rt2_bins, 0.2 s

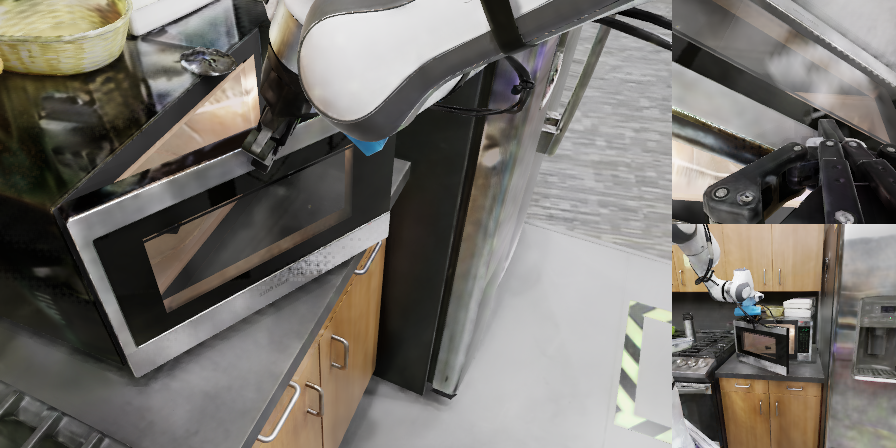R 603 189 295, 37 16 -91, -48 88 -4, 0. Camera 145 453 705, 56 -45 -70, -63 -78 0

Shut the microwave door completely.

0 151 128 128 128 127 129 255
